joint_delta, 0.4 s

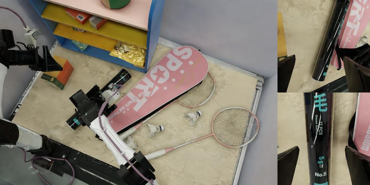R joints 64 133 122 -55 29 83, 284 161 103, 57 10 -82, -33 -88 -34, 81. L joints 28 93 91 -66 43 9, 338 367 239, 58 -46 -68, -1 -83 56, 85. Camera 135 -106 1047, 27 11 -95, 39 -92 0

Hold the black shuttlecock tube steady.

R469524493562484468500 L500501501499500500501
